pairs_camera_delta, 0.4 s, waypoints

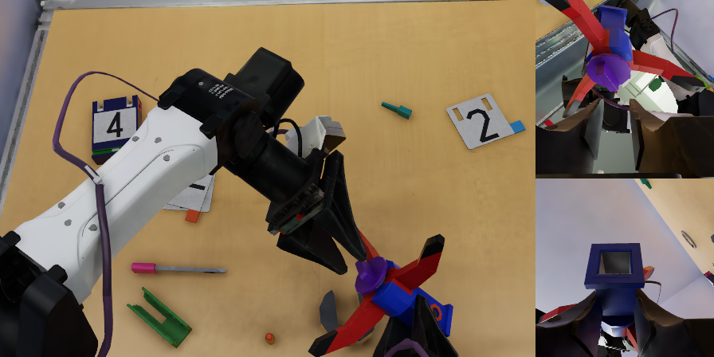R 168 154 704, 29 -73 62, -58 38 72, 31. L 86 80 667, 77 58 28, 61 -52 -59, 29. Camera 854, -10 -43 -90

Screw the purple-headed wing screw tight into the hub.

R: position x=+0 y=+0 z=+0 grip=-15 | L: position x=-4 y=+0 z=+10 rotation rx=-18.6 ry=-14.9 rz=-7.1 grip=+1
